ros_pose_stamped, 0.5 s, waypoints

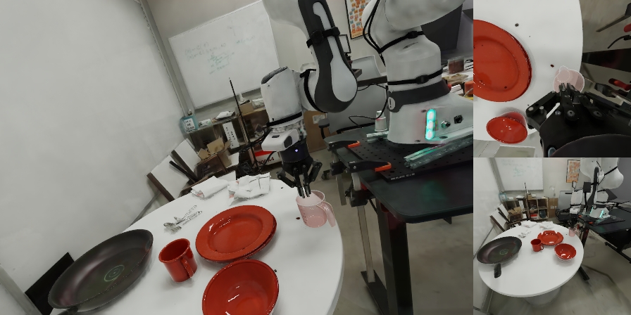R 343 74 105, 0 0 -100, -99 -11 0, 9. Camera 381 672 455, 18 -94 -30, -95 -9 -31
pose: {position: {x: 0.3427, y: 0.0741, z: 0.1052}, orientation: {x: -0.744, y: 0.668, z: 0.003, w: 0.000}}
gripper: {position: 0.0089}

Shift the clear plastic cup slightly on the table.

pose: {position: {x: 0.2860, y: 0.0661, z: 0.1253}, orientation: {x: -0.755, y: 0.654, z: -0.034, w: 0.040}}
gripper: {position: 0.0542}
